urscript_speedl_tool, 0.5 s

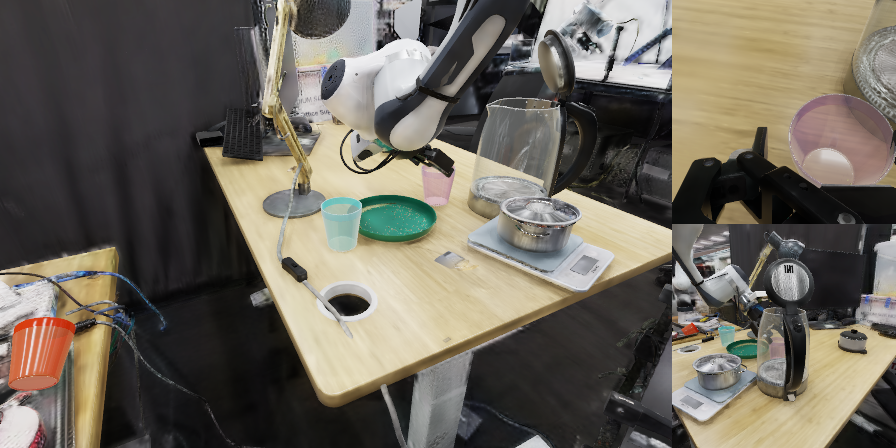R 213 295 781, 65 62 45, 57 0 -82, 88. Camera 378, -1 48 87, 100 3 0

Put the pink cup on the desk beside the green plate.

speedl(in_tool([0.026, 0.013, -0.145, 0.00, 0.00, 0.00]), a=5)
rq_move(0)
